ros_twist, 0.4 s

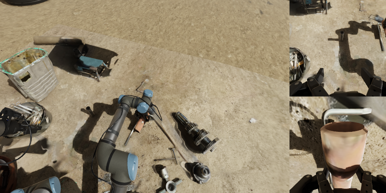R 763 -239 75, -36 3 -93, -8 -100 0, 65. L 373 266 428, 48 0 -88, -1 -100 -1, 87. Camera 328 -442 1171, 52 21 -83, 37 -93 0

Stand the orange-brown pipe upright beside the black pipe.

right_twist: {linear: {x: -0.084, y: 0.052, z: 0.153}, angular: {x: 0.09, y: -0.74, z: 0.15}}
right_gripper: {position: 0.026}
left_twist: {linear: {x: 0.000, y: 0.000, z: 0.000}, angular: {x: 0.00, y: 0.00, z: 0.00}}
left_gripper: {position: 0.087}
